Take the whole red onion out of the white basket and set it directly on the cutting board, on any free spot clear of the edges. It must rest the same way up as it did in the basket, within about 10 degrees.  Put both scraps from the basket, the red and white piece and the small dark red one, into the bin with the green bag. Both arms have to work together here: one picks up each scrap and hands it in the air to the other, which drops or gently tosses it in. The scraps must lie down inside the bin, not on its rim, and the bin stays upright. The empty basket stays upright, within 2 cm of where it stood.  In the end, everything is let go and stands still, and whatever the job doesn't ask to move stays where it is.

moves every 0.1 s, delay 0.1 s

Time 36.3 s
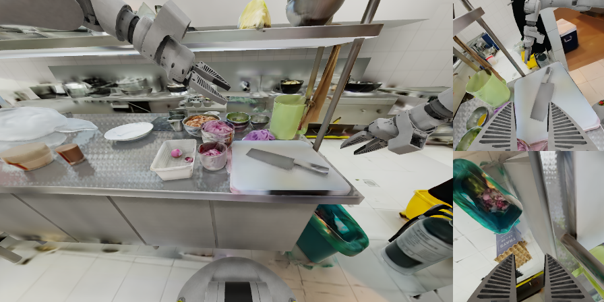C533 R631577375490582556410469530051e634543264 L502519362581558514484544412060e395484274 E500533

R480468504504493497500
R494477506505497499500
R500496501
hold
hold
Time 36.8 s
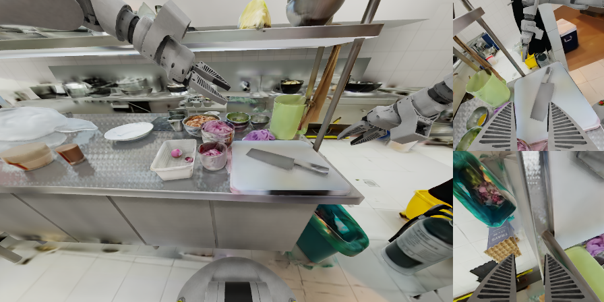C533 R626569375488581558407470523051e634540266 L502519362581558514484544412060e395483274 E500533

hold
L502501501499498500500e502497499
L504504506496493501500e505491497
L505510510492486502500e509483493
L499519514490479505500e512476488
L484528515489475509500e514472483
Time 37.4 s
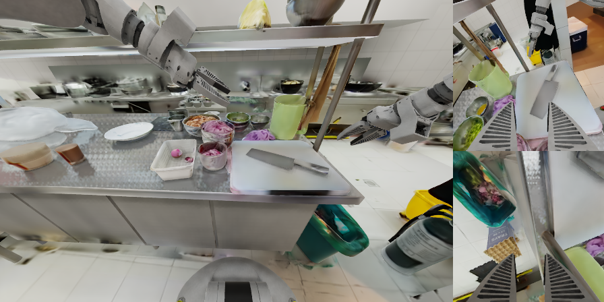C533 R626569375488581558407470523051e634540266 L502523366577560521498536407060e397480272 E500533

L465536513490472513500e516471479
L449540508491471515500e515473475
L440536500493473515500e513477475
L443527495495479514500e511483478
L461515494497487510500e507489485
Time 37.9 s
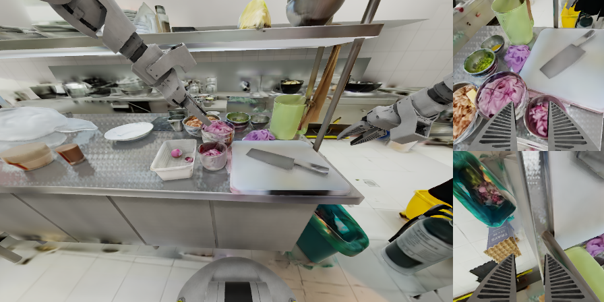C533 R626569376488581558407470523051e634540266 L477543371544580541540524411060e403468263 E500533

L484505496499495504500e504495493
L496502497
hold
hold
hold
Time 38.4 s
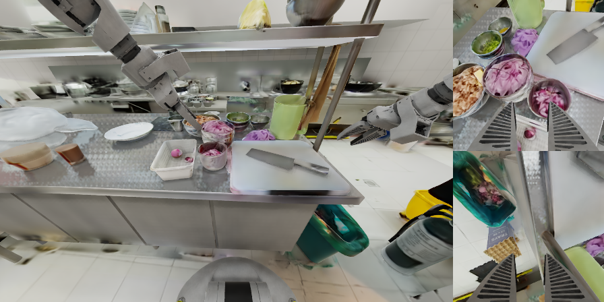C533 R626569376488581558407470523051e634540266 L473545370539582542543524413060e405466260 E500533

hold
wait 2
L499502502499498501500e503498501
L495506506498495501500e508495505
L487513510496490501500e513492509
L480520514494486502500e519490514
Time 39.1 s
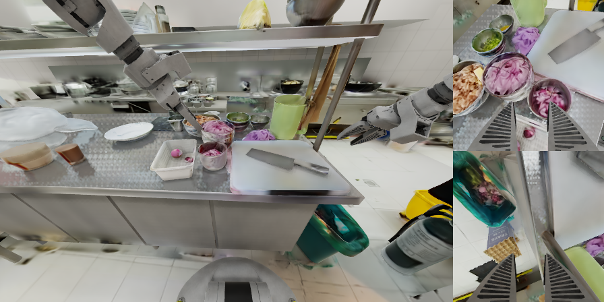C533 R626569376488581558407470523051e634540266 L472546372537583542547523415060e407464261 E500533

L475525516493483504500e526488519
L470529515492481505500e531488522
L467530512491479507500e534490524
L466529509491479509500e537492526
L465528505492480510500e538495526
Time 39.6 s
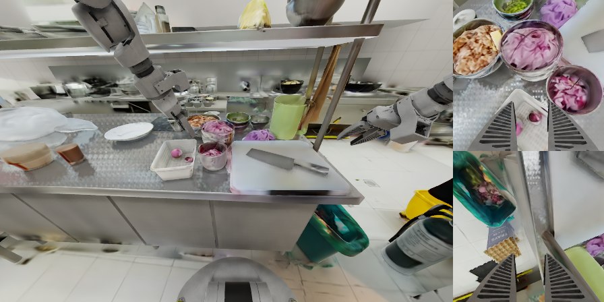C533 R626569376488581558407470523051e634540266 L459559379517590540571516432060e420459270 E500533

L467525502493482511500e538497524
L472520499493484511500e537500523
L478517496494487510500e533502520
L482513495495490508500e527503516
L487509496496493506500e521503512
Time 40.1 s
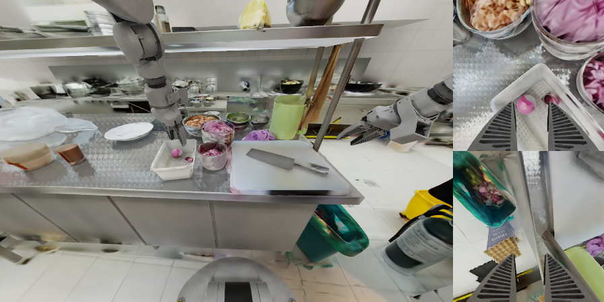C533 R626569376488581558407470523051e634540266 L446569379492595531585523453060e437458280 E500533

L492505497498496504500e513503508
L497502498499498502500e505502504
L498501499
hold
hold
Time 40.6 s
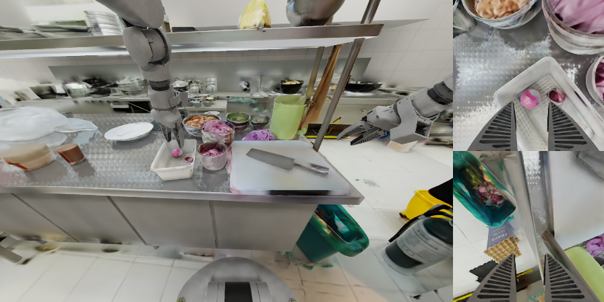C533 R626569376488581558407470523051e634540266 L443571378486595528587525457060e442459283 E500533

hold
hold
hold
L498506501
L497511502
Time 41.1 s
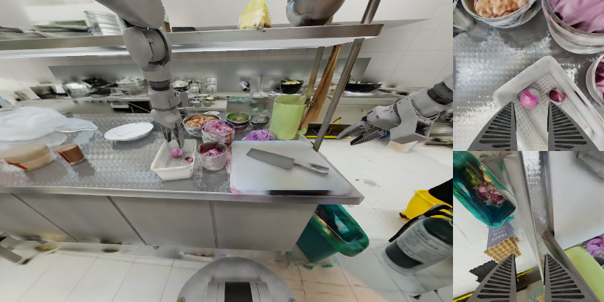C533 R626569376488581558407470523051e634540266 L443571378486595527587525457060e442459284 E500533

L496515502500501501500
L496512501
L497512502
L496514503
L496516503
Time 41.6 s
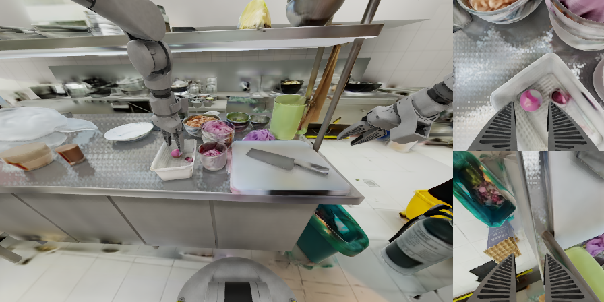C533 R626569376488581558407470523051e634540266 L442577379485595528586526456060e441461286 E500533

L497513502
L498512503
L498514504
L497516504
L497513502
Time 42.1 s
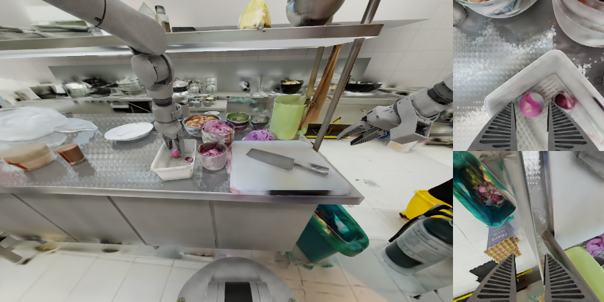C533 R626569376488581558407470523051e634540266 L440584381485595528586526456060e440463289 E500533

L498511502
L498510502e492507507
L498507501499500500495e492506505
L499504498499499500495
L500501499500499500494
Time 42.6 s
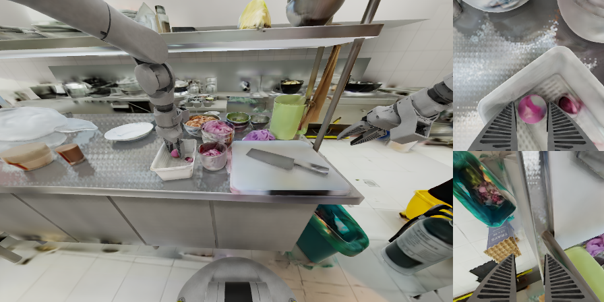C533 R626569376488581558407470523051e634540266 L440587382485595527586526456056e438465291 E500533

L501501500500500500494
L501501500500501500494
L501500500500500500494
L501500499500500499494
L501500500500500499495
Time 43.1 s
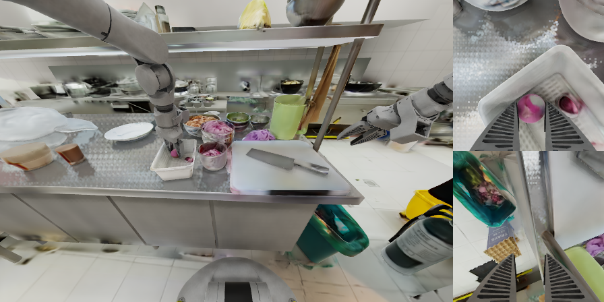C533 R626569376488581558407470523051e634540266 L440587382485595527586526456048e438465291 E500533

L501500500500500500495
L502490497500500500507
L504480494
L505465491
L507455489501502500500
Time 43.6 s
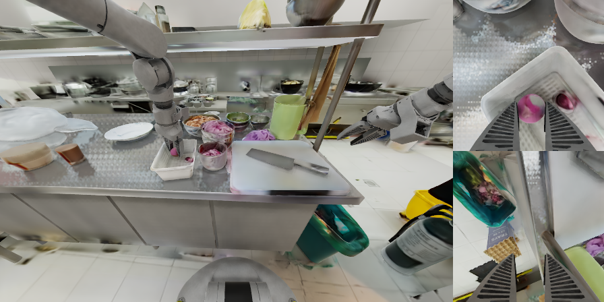C533 R626569376488581558407470523051e634540266 L441583380485595527586525456048e438463288 E500533

L510451488504507498500
L511451487506511496500
L513456485506514495500e474485456
L513460486506515495500e474489456
L515460488507516494500
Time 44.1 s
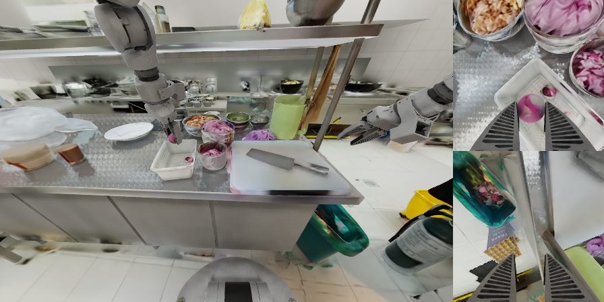C533 R626569376488581558407470523051e634540266 L447560372497593535577525441048e428456270 E500533

L516460489508516493500
L516461488508516493500
L517461488508516494500e475504462
L511476493505509496500e490501476
L504488498502503498500
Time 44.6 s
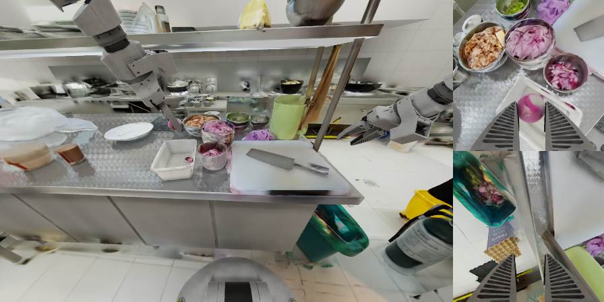C533 R626569376488581558407470523051e634540266 L454544367515589543563525427048e415457255 E500533

L500497500
L499498501
L498498502
L498498502
L499498501
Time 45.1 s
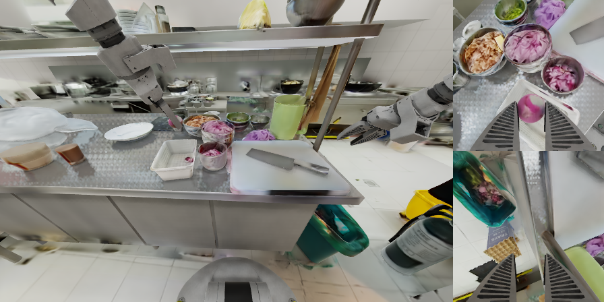C533 R626569376488581558407470523051e634540266 L454543367517588544562525426048e415457253 E500533

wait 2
L504499501501500501500e504498500
L517499504501501503500e516492506
L536501507501503506500e533486513
L554509509500504508500e548484522
L571520505499506509500e559487528
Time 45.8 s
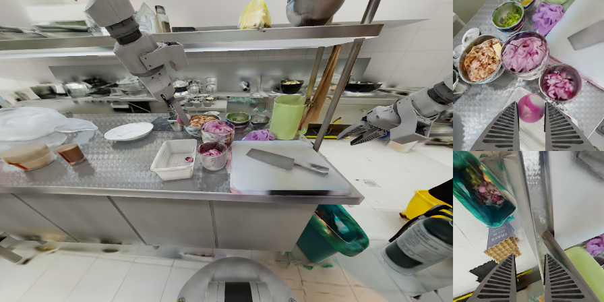C533 R626569376488581558407470523051e634540266 L465541369514588545559529425048e424454256 E500533

L585535496497509509500e567492530
L594550483496510509500e572499531
L595562470494511508500e571507529
L587568458492511507500e566514526
L573565452492509506500e557517521
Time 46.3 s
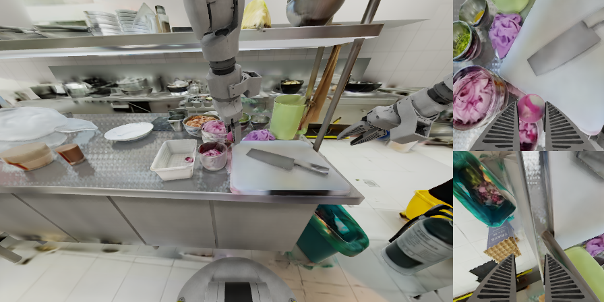C533 R626569376488581558407470523051e634540266 L516564359510592537541530414048e457453270 E500533

L554555455493507505500e545516515
L531536470495504504500e528512509
L512517487498502502500e512506504
L501506496
L499503497
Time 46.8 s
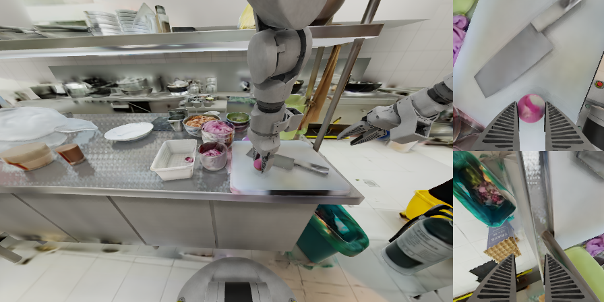C533 R626569376488581558407470523051e634540266 L531578347509595530534526410048e471457275 E500533

L499503498
L499502498
L499502498
L499502498
L500502498
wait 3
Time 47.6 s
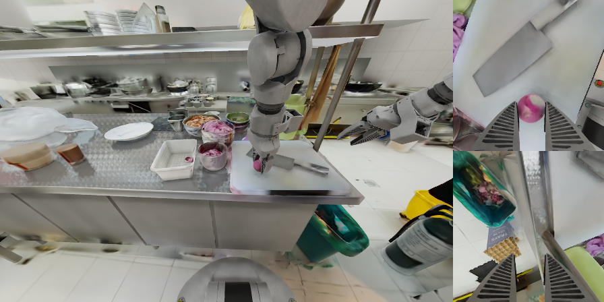C533 R626569376488581558407470523051e634540266 L531579346508595530534526409048e472457275 E500533

hold
L500501500
L500502500
L500502500
L499502500
L499503500
L499503501
L499503501
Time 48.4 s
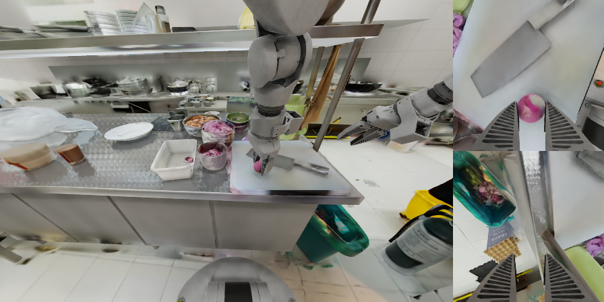C533 R626569376488581558407470523051e634540266 L531580346508595530533526409048e472458275 E500533

L498503501
L498503501
L499502501
L499502501
L499502501
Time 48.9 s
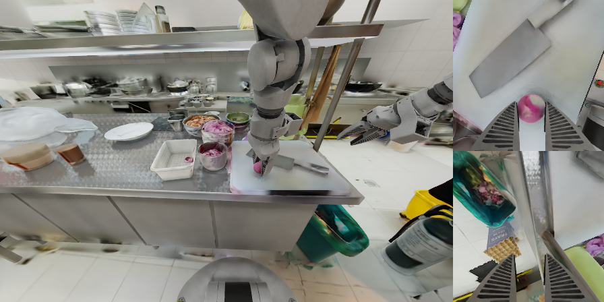C533 R626569376488581558407470523051e634540266 L531581346508595530533526409048e472458275 E500533

L498503501
L498503501
L499503500
L499502500
L499502501
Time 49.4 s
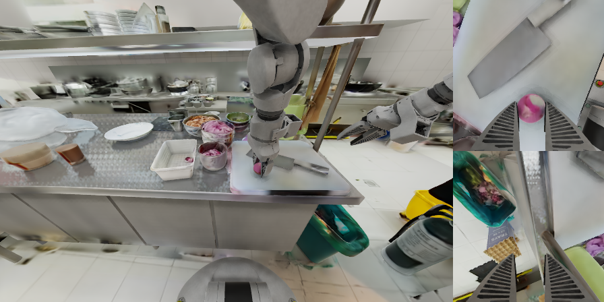C533 R626569376488581558407470523051e634540266 L531583346508595530533526409048e472458276 E500533

L499502501
L500500500
hold
L500499500
L499498500
L499498499
L499498499
L499498500500500500516
L499498500500500500516
L499498500500500500510
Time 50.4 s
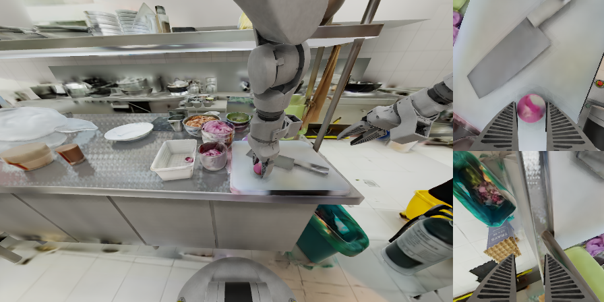C533 R626569376488581558407470523051e634540266 L531582346508595530533526409061e472458275 E500533

hold
hold
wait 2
L499490497
L498480494
L493467494
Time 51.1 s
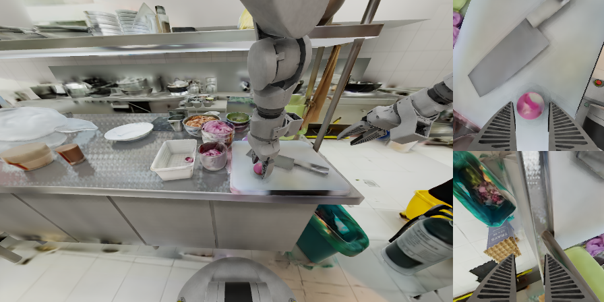C533 R626569376488581558407470523051e634540266 L531580345508595530533525409062e470457274 E500533

L488457495501500498500
L479453500502500496500
L470454503502501496500
L467455504502501495496
L467455503502500495500
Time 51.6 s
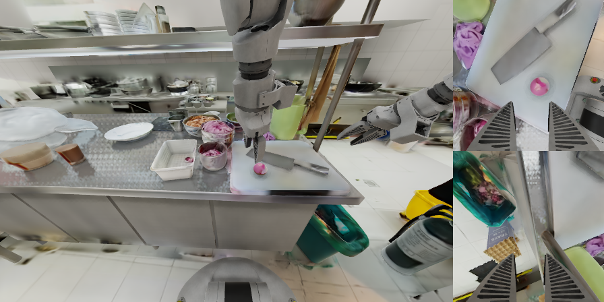C533 R626569376488581558407470523051e634540266 L520559344512594531532526409062e455451266 E500533

L467455503501500495494e458496479
L468455503501501494500e462498477
L467455504502501494494
L467455503502500495500
L482473501501500497500e483501486
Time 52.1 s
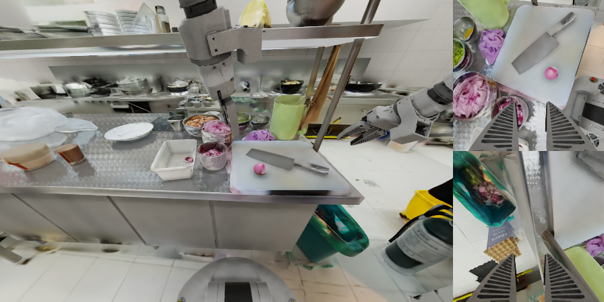C533 R626569376488581558407470523051e634540266 L503537345520592533532526409051e435450258 E500533

L496490501e498499491
L501497502
hold
hold
hold
L500501505e501500503
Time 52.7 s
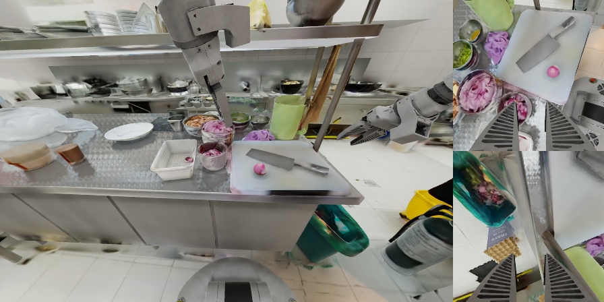C532 R626569376488581558407470523051e634540266 L500533345522591534533526409050e431451256 E500533

L497505516498499498500e501502512
L491512531495499497500e502505525
L482521543494499497500e503508536
L472532547492499499500e503512543
L460541546490500501500e504517547
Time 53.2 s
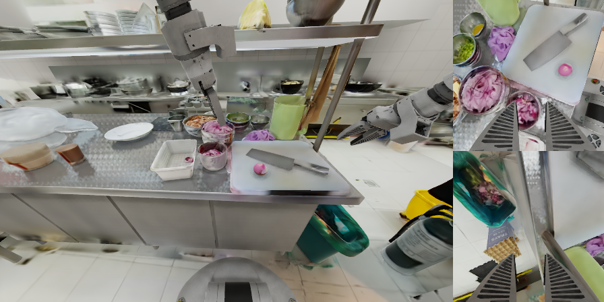C532 R626569376488581558407470523051e634540266 L492540362524593528535518408050e433454268 E500533

L449551540489500504500e504521548
L440555531488501507500e503524546
L437555519487501508500e503525542
L441550508488501508500e502523535
L452539501490501508500e501519525
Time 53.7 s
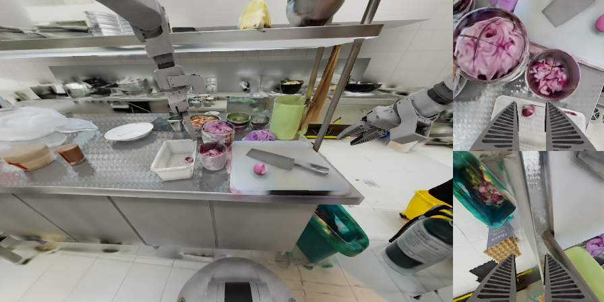C532 R626569376488581558407470523051e634540266 L460565376511599508533504406050e434463287 E500533

L471524499494500505500e501512516
L489511500e500506507
L498503501
hold
hold
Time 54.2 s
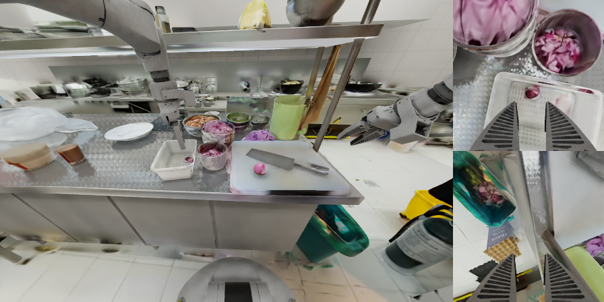C532 R626569376488581558407470523051e634540267 L453571376506600503532500405050e434467293 E500533

hold
R476492506502497504500e499502504
R413471516506488515500e496506513
R343441514509478527500e492509525
R391451507508485519500e494505518
R379437487507481521500e491503522
R337420458504472527500e487502531
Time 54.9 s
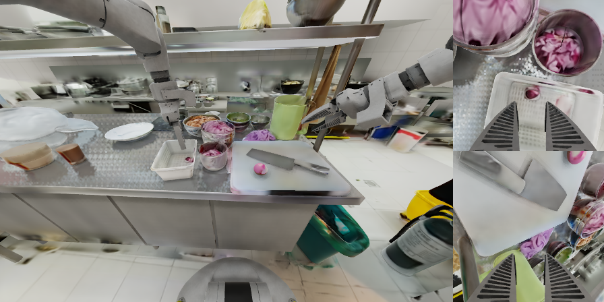C532 R577551379451566558418442497051e631542274 L453571376507600503532500405050e434467293 E500533

R391440467503481518500e490500523
R421449461502484513500e491497519
R431460459500485511500e492498516
R462476476500492506500e495498510
R491494495
